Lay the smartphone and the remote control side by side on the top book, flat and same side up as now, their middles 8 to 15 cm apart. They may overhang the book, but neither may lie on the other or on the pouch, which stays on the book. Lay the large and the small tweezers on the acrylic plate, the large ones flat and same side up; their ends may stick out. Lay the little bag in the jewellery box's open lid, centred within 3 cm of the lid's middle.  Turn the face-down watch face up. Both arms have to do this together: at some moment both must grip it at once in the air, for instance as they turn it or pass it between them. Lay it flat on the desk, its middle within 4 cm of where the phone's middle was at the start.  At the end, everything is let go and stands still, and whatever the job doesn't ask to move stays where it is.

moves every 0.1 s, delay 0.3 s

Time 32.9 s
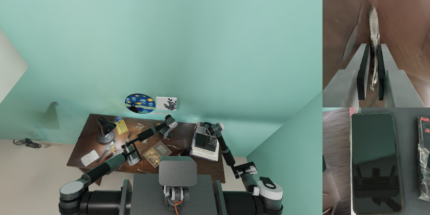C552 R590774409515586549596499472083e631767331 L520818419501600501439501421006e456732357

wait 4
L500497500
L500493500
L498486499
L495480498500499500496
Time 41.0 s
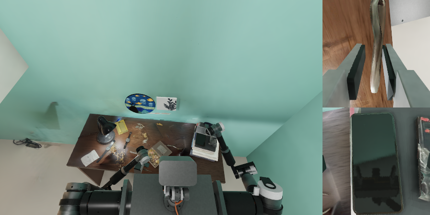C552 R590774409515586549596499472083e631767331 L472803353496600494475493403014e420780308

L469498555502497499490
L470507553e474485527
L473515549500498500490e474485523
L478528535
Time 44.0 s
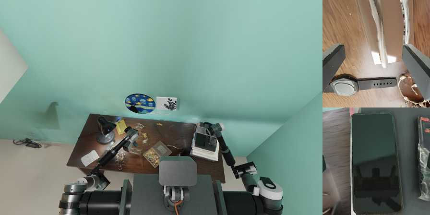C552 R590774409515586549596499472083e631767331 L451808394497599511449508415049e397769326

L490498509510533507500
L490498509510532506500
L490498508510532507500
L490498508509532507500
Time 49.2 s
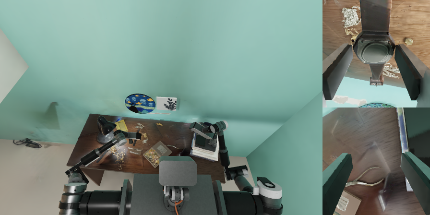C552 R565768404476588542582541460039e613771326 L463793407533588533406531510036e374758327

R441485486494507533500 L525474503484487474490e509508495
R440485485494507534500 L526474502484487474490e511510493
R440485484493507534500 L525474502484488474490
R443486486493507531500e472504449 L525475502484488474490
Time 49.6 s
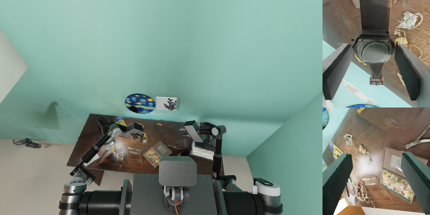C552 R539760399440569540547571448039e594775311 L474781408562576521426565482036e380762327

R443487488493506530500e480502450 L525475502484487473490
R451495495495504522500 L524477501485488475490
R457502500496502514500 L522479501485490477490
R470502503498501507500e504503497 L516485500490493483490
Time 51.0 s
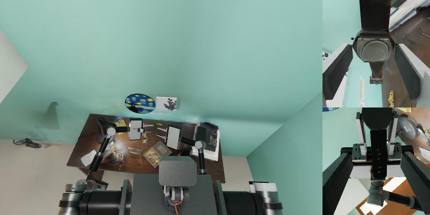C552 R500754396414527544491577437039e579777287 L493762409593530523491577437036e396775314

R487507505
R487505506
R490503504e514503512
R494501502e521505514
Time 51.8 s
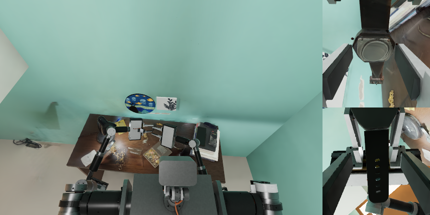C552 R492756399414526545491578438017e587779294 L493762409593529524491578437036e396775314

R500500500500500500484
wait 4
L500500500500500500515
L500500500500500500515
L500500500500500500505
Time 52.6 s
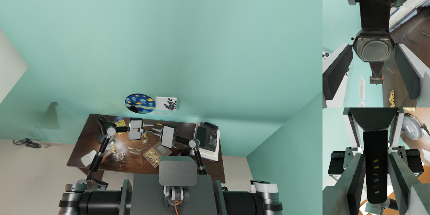C552 R492756399414526545491578438017e587779294 L493762409593530524491578438036e396775314

hold
hold
hold
L495498499
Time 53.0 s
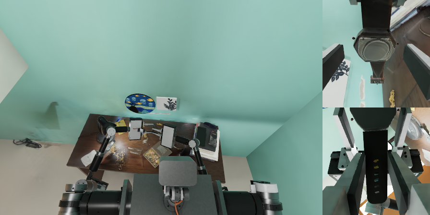C552 R492756399414526545491577437017e588779295 L493762409593530524491578438050e396775313

L490497497
R500502501501499498490e515502511 L481495495498500502500
R500504501502498497490e520502516 L473493493497500503500
R501514504506493489490 L471495492491499508500
R501523507509488482490 L470497492485499513500
R502527512512485478490 L472498492482500517500
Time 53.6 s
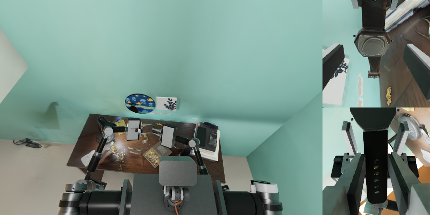C552 R491756400414527544494579439017e592779300 L486760407592532522490576435050e391772315

R502530513514484475490 L474499493479499520500
R502532513515483474490 L474498493478500522500
R502531513515482474490 L474498493478500521500
R502530513514483475490 L477498495480499519500
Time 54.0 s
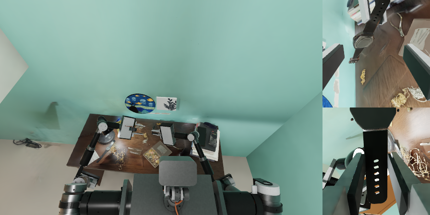C552 R492769403418549532532583455017e599775316 L474760402581558510475549417050e382762326

R502531513514483474490 L479498494481500518500
R501531513514483474490 L486498497487500512500
R500531513514482474490 L491498499492500507500
R501530512514483474490 L497499499497500503500
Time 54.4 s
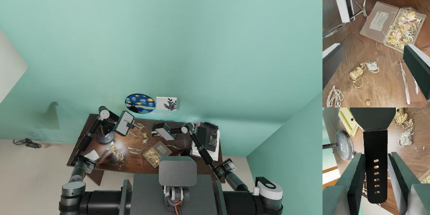C552 R493784408435572525571569486017e600765333 L463761398560579487466510407050e378748342

R501531512515483474490
R500531511514482475490
R501532511513483475490
R500530509510487481490e473494496
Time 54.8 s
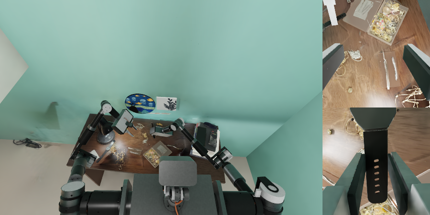C552 R494798413461588529592534519017e595756344 L461761398554582481465501406050e378743347

R499530505507491487490e476503488
R498526500503496494490
R498520499
R500512499
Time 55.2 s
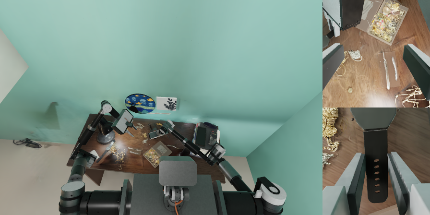C552 R495812418482591537591502541017e586751346 L461761398554582481466501406050e378743347

R500506499e495505493
R500502500500500499514e495504494
R499500499500500500514
R499499499500500500505
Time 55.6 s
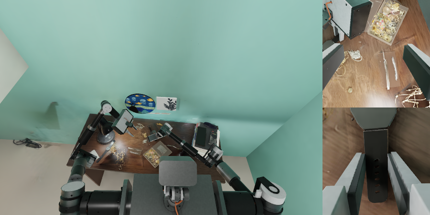C552 R495817418483591538591500542017e583753343 L461761398554582481466501406050e378743347

hold
hold
hold
hold
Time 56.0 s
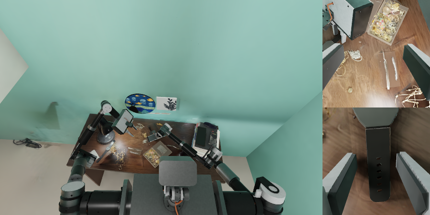C552 R495817418483591538591500542031e582753342 L461761398554582481466501406050e378743347

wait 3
R500497500
R500493500
R502484499
R504477498
R515471493
R525467487
R531466484
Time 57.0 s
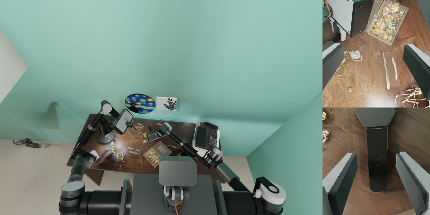C552 R496812417484591537591499542031e585753343 L461761398554582481466501406050e378743347

R535465482e531513496
R536467483e528512495
R534469483
R525477488
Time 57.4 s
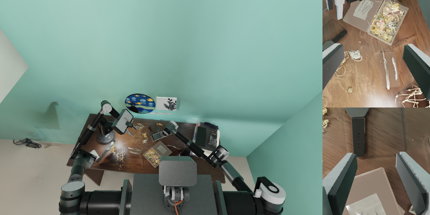C552 R508797409484591537591499542031e595756344 L461761398554582481466501406050e378743347

R515487494
R507494497
R502498499
hold
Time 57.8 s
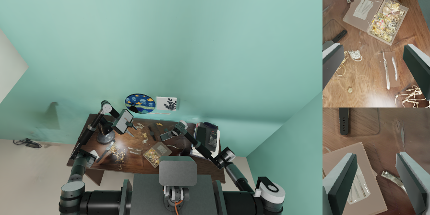C552 R519787404484591538591499542031e602758343 L461761398554582481466501406050e378743347

hold
hold
hold
hold
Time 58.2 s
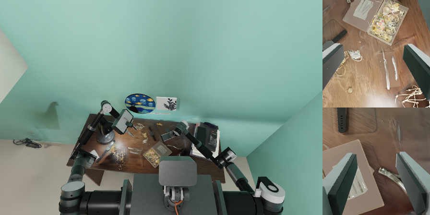C552 R520786404484591538591499542031e603758343 L461761398554582481466501406050e378743347

hold
hold
hold
hold
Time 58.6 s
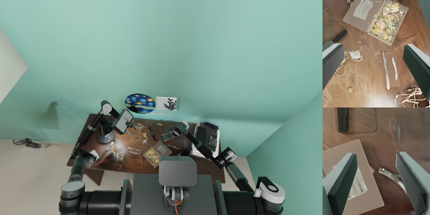C552 R520786404484591538591499542031e603758343 L461761398554582481466501406050e378743347

hold
hold
hold
hold
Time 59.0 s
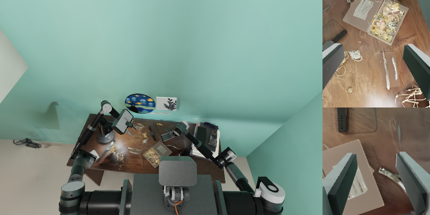C552 R520786404484591538591499542031e603758343 L461761398554582481466501406050e378743347

done
